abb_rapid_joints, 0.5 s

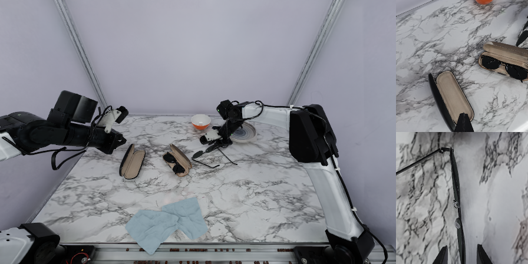R joints 30 136 114 -50 -24 -85, 425 -76 50, 5 48 -88, 87 41 27, 29. L joints -24 65 54 -37 1 4, 293 260 202, 63 -30 -72, -47 -88 -5, 0. Camera -94 0 571, 77 -1 -64, 0 -100 1
T_ROB_R: MoveAbsJ [30.1,136.2,113.7,-50.0,-23.6,-85.2], vmax, fine, tool0;
T_ROB_R: g_MoveTo 28.9;
T_ROB_L: MoveAbsJ [-24.4,64.9,54.5,-36.7,1.1,4.0], vmax, fine, tool0;
T_ROB_L: g_MoveTo 0.0;

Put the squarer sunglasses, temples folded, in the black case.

T_ROB_R: MoveAbsJ [30.2,135.5,113.3,-49.7,-23.4,-85.2], vmax, fine, tool0;
T_ROB_R: g_MoveTo 20.1;
T_ROB_L: MoveAbsJ [-24.4,64.8,54.5,-36.7,1.1,4.0], vmax, fine, tool0;
